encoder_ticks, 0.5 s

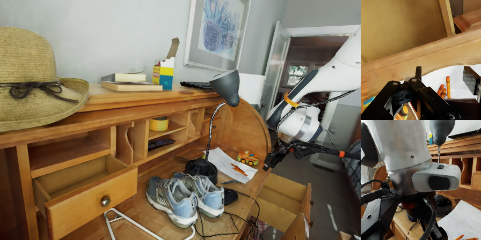R joints -44 23 -4 -131 37 164 -61, 369 -437 262, 24 -7 -97, 39 92 3, 60. Camera 354 465 669, 50 -82 -27, -83 -54 11
1543,2307,2003,559,2474,3913,1358,60

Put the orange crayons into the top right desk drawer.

1708,2467,1911,795,2380,3855,1640,60
